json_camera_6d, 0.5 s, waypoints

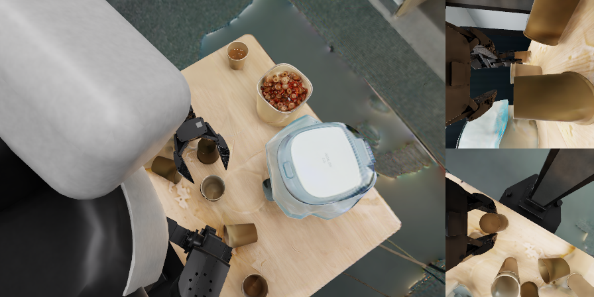R -62 268 950, -13 23 96, 45 -86 26, 56. L -31 80 921, 39 92 -7, 92 -38 12, 88. Camera 1041, 0 -30 -95
{"right": {"position": [-0.062, 0.268, 0.950], "rotation": [-0.886, -0.465, -0.008, 0.446, -0.855, 0.264], "gripper": 0.056}, "left": {"position": [-0.031, 0.080, 0.921], "rotation": [-0.082, 0.106, 0.991, 0.918, -0.378, 0.117], "gripper": 0.088}}

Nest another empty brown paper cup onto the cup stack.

{"right": {"position": [-0.062, 0.255, 0.906], "rotation": [-0.886, -0.465, -0.008, 0.446, -0.855, 0.264], "gripper": 0.040}, "left": {"position": [-0.031, 0.080, 0.921], "rotation": [-0.081, 0.105, 0.991, 0.919, -0.377, 0.115], "gripper": 0.088}}
